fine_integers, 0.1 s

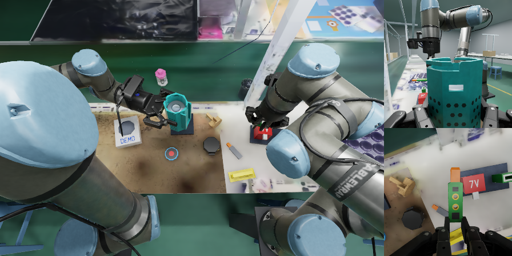R 335 -221 183, 2 1 -100, -31 -95 -2, 21. L 355 50 234, -37 -93 0, -93 37 0, 69. Camera 72 7 749, 41 1 -91, 0 -100 -1
33523,-22075,18254,-30886,4940,-346,2149,35474,5026,23351,9266,-13592,9261,6923

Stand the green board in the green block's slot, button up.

34339,-25843,15693,-29287,11099,-373,0,35475,5025,23351,9268,-13588,9263,2908
